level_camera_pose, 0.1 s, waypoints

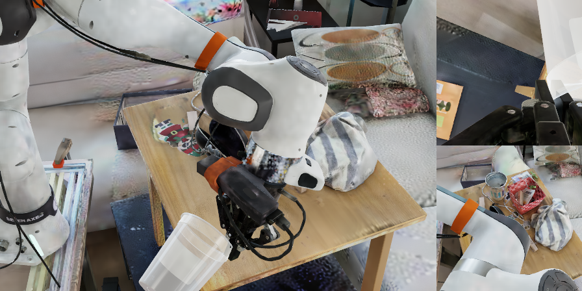R 14 755 575, -32 91 -25, -68 -4 73, 7. Camera 867, -1 66 75, 100 1 0
R504689394468591475432496573007

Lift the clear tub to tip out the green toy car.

R505681397497599514427488567000
